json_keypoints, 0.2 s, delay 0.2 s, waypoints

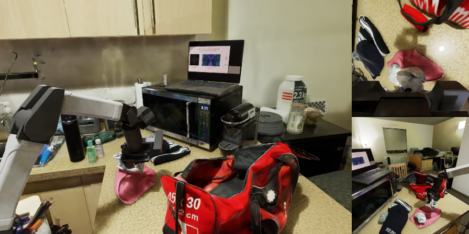R 441 149 122, 25 24 -94, -65 -68 -35, 44. Camera 115 -529 561, 61 72 -34, 75 -65 -4
{"arm": {"points": [410.3, 120.1, 234.4, 461.2, 170.5, 133.0, 420.1, 127.2, 110.9]}}

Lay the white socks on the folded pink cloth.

{"arm": {"points": [402.7, 129.3, 210.2, 452.1, 187.0, 112.7, 417.6, 145.1, 88.5]}}
